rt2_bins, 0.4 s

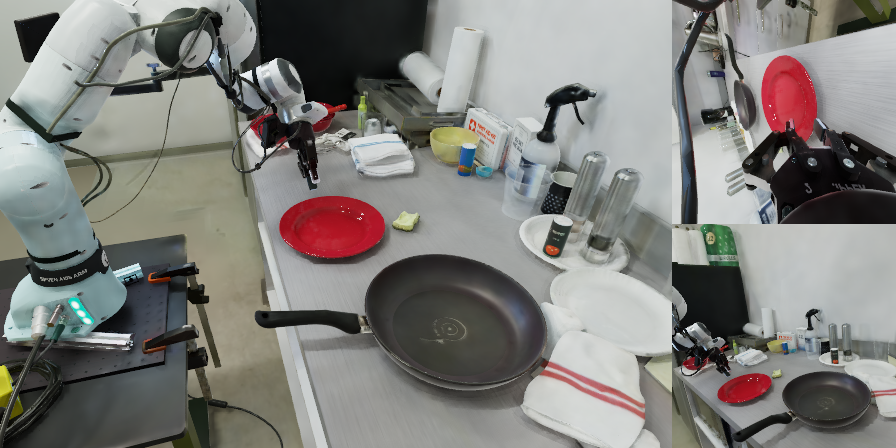R 537 206 67, 7 -78 -62, -5 61 -79, 36. Camera 324 -765 623, 22 79 -57, 96 -27 0

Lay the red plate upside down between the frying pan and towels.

0 128 126 103 128 128 128 148
